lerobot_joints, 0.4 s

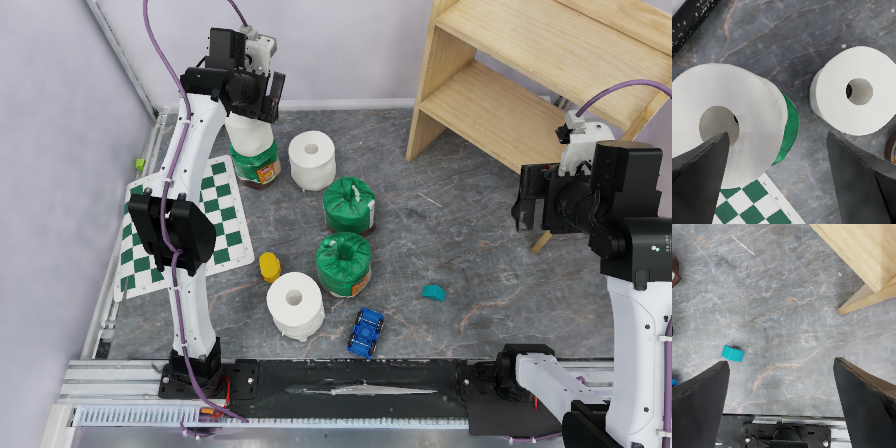R joints 0 58 89 -72 -3 -2, 217 -295 333, 75 5 -66, 7 -100 0, 77. L joints -10 121 130 -55 5 9, 528 208 237, 67 -20 -72, -33 -94 -5, 71. Camera -161 11 951, 49 3 -87, 1 -100 -3
{"right_j1.pos": 0.0, "right_j2.pos": 57.8, "right_j3.pos": 89.5, "right_j4.pos": -72.5, "right_j5.pos": -2.8, "right_j6.pos": -2.1, "right_grip.pos": 86, "left_j1.pos": -9.7, "left_j2.pos": 121.3, "left_j3.pos": 129.9, "left_j4.pos": -54.6, "left_j5.pos": 4.6, "left_j6.pos": 9.4, "left_grip.pos": 79}

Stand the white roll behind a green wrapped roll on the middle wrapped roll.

{"right_j1.pos": 0.0, "right_j2.pos": 57.8, "right_j3.pos": 89.5, "right_j4.pos": -72.5, "right_j5.pos": -2.8, "right_j6.pos": -2.1, "right_grip.pos": 86, "left_j1.pos": -13.7, "left_j2.pos": 121.1, "left_j3.pos": 132.2, "left_j4.pos": -54.8, "left_j5.pos": 2.9, "left_j6.pos": 6.7, "left_grip.pos": 81}
